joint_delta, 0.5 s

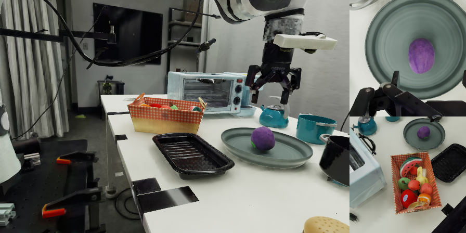R joints 2 31 -8 -94 5 125 -83, 680 -60 148, -1 0 -100, -97 25 0, 88. Camera 210 -481 248, 38 89 -26, 92 -38 5

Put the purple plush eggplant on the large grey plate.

done
